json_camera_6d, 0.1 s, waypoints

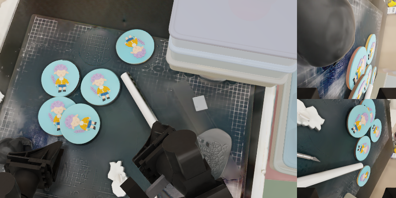R 27 65 783, -49 -29 82, -48 -70 -53, 30. L -210 118 869, 13 -67 73, 7 -73 -68, 25. Camera 893, 0 -28 -96
{"right": {"position": [0.027, 0.065, 0.783], "rotation": [-0.730, 0.653, -0.204, -0.480, -0.701, -0.528], "gripper": 0.030}, "left": {"position": [-0.210, 0.118, 0.869], "rotation": [-0.989, -0.137, 0.050, 0.066, -0.726, -0.685], "gripper": 0.025}}

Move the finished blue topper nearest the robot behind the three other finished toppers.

{"right": {"position": [0.065, 0.066, 0.772], "rotation": [-0.770, 0.609, -0.190, -0.446, -0.727, -0.522], "gripper": 0.030}, "left": {"position": [-0.207, 0.112, 0.872], "rotation": [-0.991, -0.123, 0.047, 0.057, -0.724, -0.687], "gripper": 0.026}}
